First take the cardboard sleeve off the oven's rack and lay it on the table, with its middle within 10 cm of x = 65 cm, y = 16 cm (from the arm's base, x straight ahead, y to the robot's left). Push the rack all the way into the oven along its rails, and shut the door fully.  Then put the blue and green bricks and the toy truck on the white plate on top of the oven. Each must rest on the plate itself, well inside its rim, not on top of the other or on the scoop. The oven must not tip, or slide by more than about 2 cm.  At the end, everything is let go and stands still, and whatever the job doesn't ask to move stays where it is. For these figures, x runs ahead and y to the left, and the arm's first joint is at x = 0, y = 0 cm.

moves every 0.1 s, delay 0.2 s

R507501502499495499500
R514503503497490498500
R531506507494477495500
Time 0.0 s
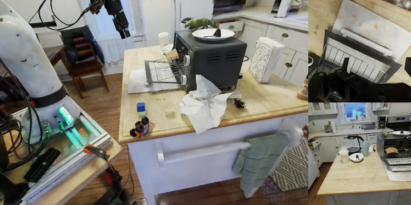C537 R462547444524596485455525586088e377438369

R545508510492468493500
R556511512490461492500
R562512513489458492500
R564513514489457492494
R564512515489457492494
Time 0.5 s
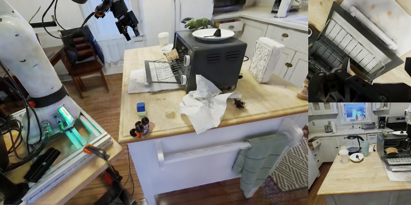C537 R473549447536592486433536565088e382437372

R564512516489456491493
R564512516488455491500
R560517516489460492500
R557521515491465493500
R548527513494476496500
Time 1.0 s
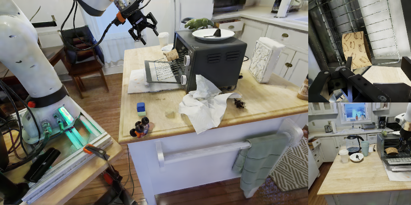C537 R495554451552585498416552516079e396438379

R541531511496485498500
R530526510498492500500
R522520510500496500500
R515510508
R510503506
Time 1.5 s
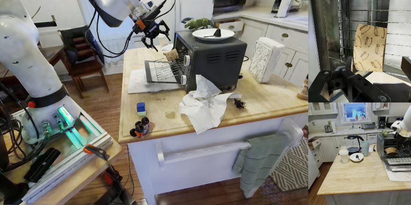C537 R509564453555584505417555490079e412441385

R507498504
R505496502
R505497501
R504497501
R504498500
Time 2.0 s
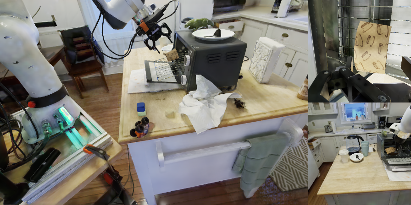C537 R511566455554584505417555489079e416442386

R503499500
hold
hold
hold
hold
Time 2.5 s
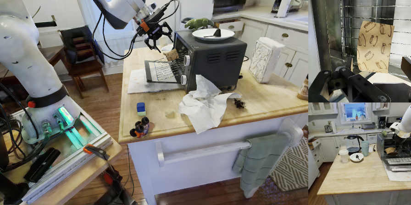C537 R512565455555583507418556490079e416442386

R503505500
R506509500500502500500
R512517500500503500500
R517524501500505500500
R518526501500504500500
R517525502499503500500
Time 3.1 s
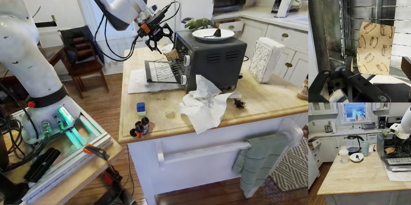C537 R514568455555583506418556491079e418443387

R514518502
R510512503
R507505503
R504501502
R502499501
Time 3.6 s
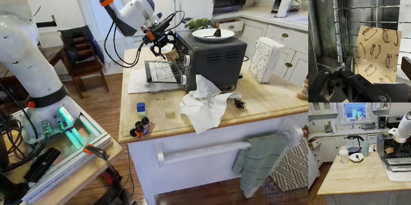C537 R519576455555584505417555494079e426447390

R501498500
hold
hold
R500499500499501499460
R500499499499501499460
R500499500499501499460
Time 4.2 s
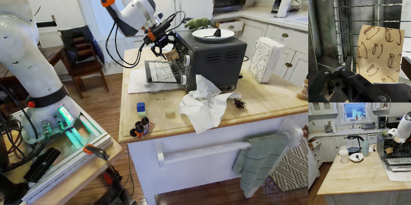C537 R519576455555583505417555494076e427448390

R500499499499501500460
R499499499500500500460
R499499499500500500460
R499499499500500500460
R499499499500500500460
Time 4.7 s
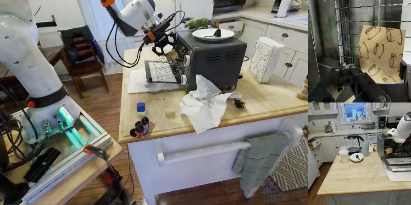C537 R519576456556583504417556494057e426448391

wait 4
R494496500
R489494500
R476486502
R464479504
R454479514500506502490
R449480522500510502490
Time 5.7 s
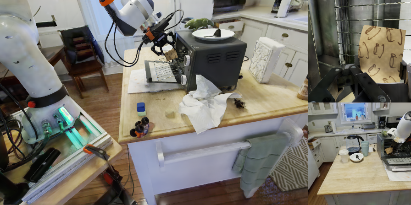C537 R516574457556583505417556494057e424447391

R449489539500516504490
R451499552500521506490
R454506561501525507490
R459511569502527508490
R462516574502528508490
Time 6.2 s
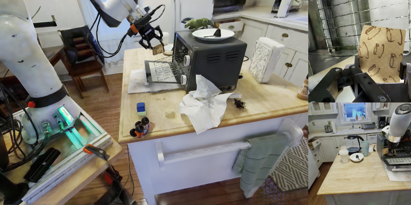C537 R500569468553585496416553509057e416444393

R465521577502528509490
R468526576502527509490
R470530575502526509490
R476538567502521508490
R481546560501517508490
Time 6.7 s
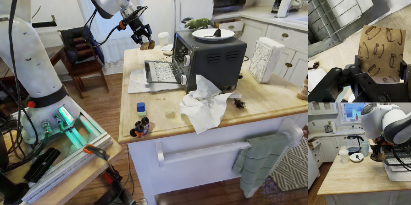C537 R482571495542588480422547541057e420454409

R489554549501511507490
R495560540500507505490
R499554528500504504490
R502545519500503503490
R504531513
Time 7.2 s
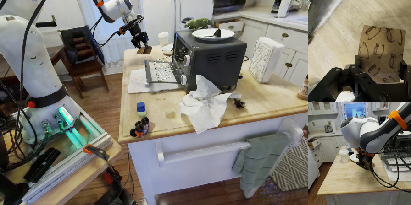C537 R477585510535591477426542552057e426467423

R505520510
R504511508
R503507507
R502506506500500500519
R502506505500500500519
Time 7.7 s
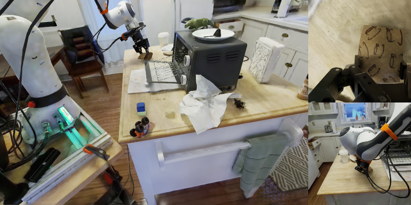C537 R477594513533591475426541553057e429475428

R502507504500500500519
R502507503500500500513
R502506502
R501505502
R500502502
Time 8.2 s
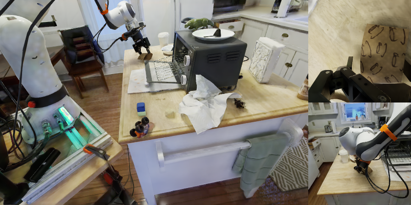C537 R477594514534591476426541553076e429475429

hold
hold
hold
hold
hold
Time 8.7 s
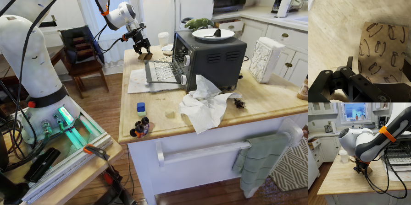C537 R477595514533591476426541554077e429476429

R500499498
R500499498
R500499498
R500499498
R500499498
R500499498
R500499498
R500499498
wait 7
R497492501
R494486503
R489469504501501501500
R483456505
R489456483505508502500
R497462460509515503500
R509473434512521503500
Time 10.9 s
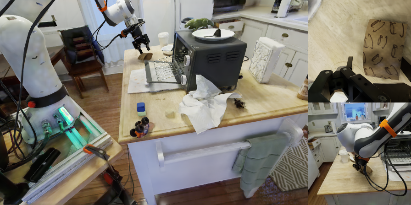C537 R476585515534591476428542556077e427470425

R516481421516524503500
R518485414517525503500
R516486413518525503500
R514485415518525502500
R513483419518525501500
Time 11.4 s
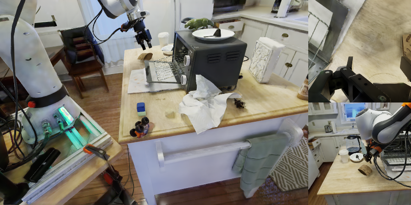C537 R484577492527594481445531577077e425456410

R512487425517524500500
R512490430517522500500
R511500436515520500490
R511507440514518500490
R510513448512515500486
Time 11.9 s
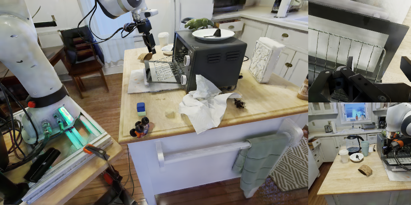C537 R492574461521597491472515595075e417444392

R510515455511512500494
R508512470509508499494
R507507483507505499500
R506501496505502499500
R506497504504500499500
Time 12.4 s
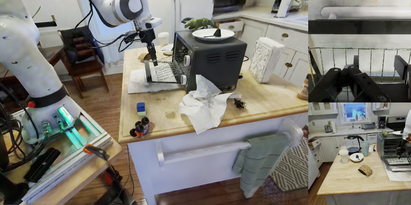C537 R495581438520598498492504600059e414441385

R506494508504499499500
R507494509503499499500
R507495508503498499500
R507495508503498499500
R506496507502498499500
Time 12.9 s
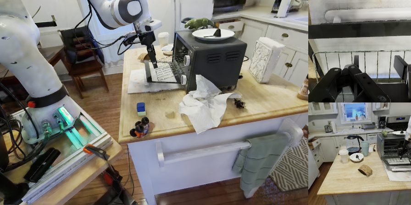C537 R495581437520598499493502600059e414441384

R505497505
R504498503
R503499502
R502500502
hold
